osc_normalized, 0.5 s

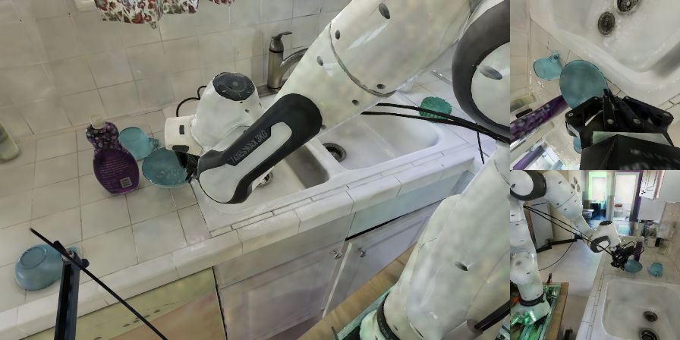R 524 187 73, 42 15 -89, -84 -31 -45, 3. Camera -20 378 659, 58 -41 -71, -58 -81 0

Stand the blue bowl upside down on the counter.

[0.001, 0.001, 0.001, 0.000, 0.000, 0.000, 1.00]
